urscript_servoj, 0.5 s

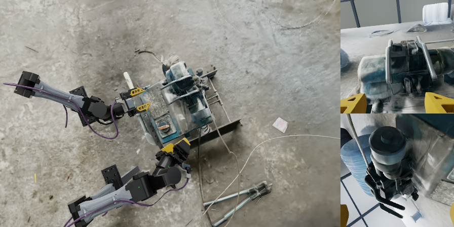R joints -2 77 77 -37 -30 89, 378 -155 1031, 70 49 -52, -60 1 -80, 88. L joints -43 65 38 31 -42 8, 332 70 1030, 100 -3 3, -2 -99 -11, 47. Camera 356 -130 1962, 5 11 -99, 91 -41 0
servoj([-0.0265, 1.3434, 1.3486, -0.6545, -0.5308, 1.5618]) # right
rq_move(13) # right
servoj([-0.7564, 1.1405, 0.6564, 0.5325, -0.7267, 0.1410]) # left
rq_move(126) # left

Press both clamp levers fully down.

servoj([-0.0265, 1.3434, 1.3477, -0.6545, -0.5308, 1.5618]) # right
rq_move(10) # right
servoj([-0.7581, 1.1364, 0.6681, 0.5628, -0.7245, 0.1497]) # left
rq_move(127) # left
